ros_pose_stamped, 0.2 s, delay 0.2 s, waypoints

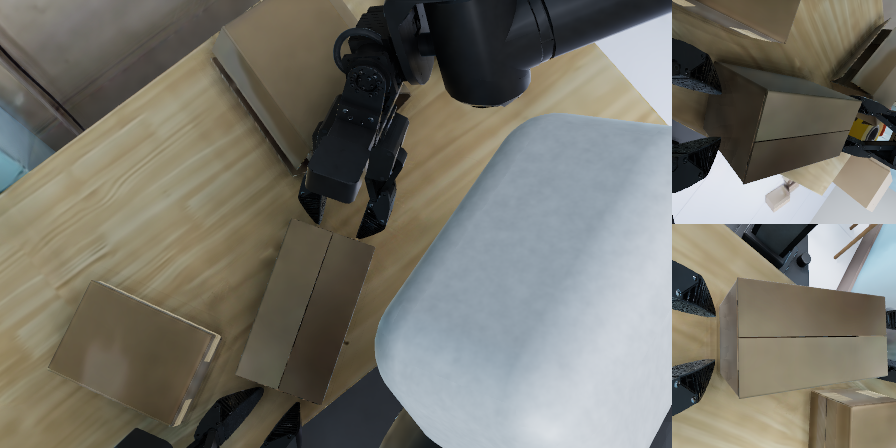R 266 -20 64, -28 43 -86, 87 49 -3, 42. L 160 160 61, 16 -79 -59, -80 -46 40, 44. Camera 143 89 1048, 13 -11 -99, -64 -77 0
right_pose: {position: {x: 0.2660, y: -0.0203, z: 0.0638}, orientation: {x: -0.488, y: -0.831, z: -0.121, w: 0.237}}
right_gripper: {position: 0.0423}
left_pose: {position: {x: 0.1598, y: 0.1600, z: 0.0608}, orientation: {x: 0.810, y: -0.370, z: 0.269, w: 0.367}}
left_gripper: {position: 0.0438}

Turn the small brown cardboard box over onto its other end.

right_pose: {position: {x: 0.2556, y: -0.0079, z: 0.0652}, orientation: {x: -0.484, y: -0.832, z: -0.123, w: 0.242}}
right_gripper: {position: 0.0418}
left_pose: {position: {x: 0.1639, y: 0.1509, z: 0.0643}, orientation: {x: 0.810, y: -0.372, z: 0.271, w: 0.365}}
left_gripper: {position: 0.0421}
